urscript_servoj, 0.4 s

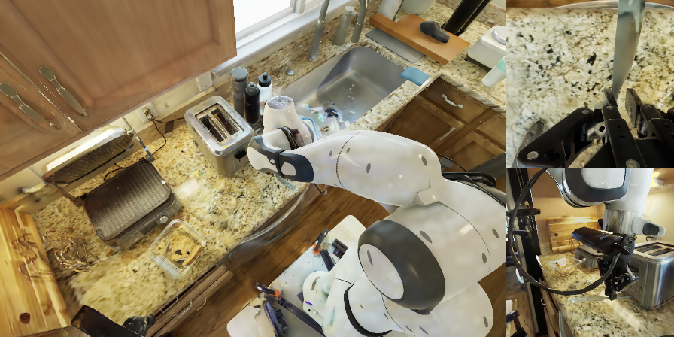R joints 22 -7 -38 -140 -3 129 -14, 428 -119 125, -10 4 -99, -2 100 4, 17. Camera 159 199 938, 36 -29 -89, -62 -79 0
servoj([0.3815, -0.1145, -0.6576, -2.4354, -0.0587, 2.2518, -0.2523])
rq_move(205)

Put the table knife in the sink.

servoj([0.3343, 0.0062, -0.7237, -2.3028, 0.0169, 2.2049, -0.5735])
rq_move(255)
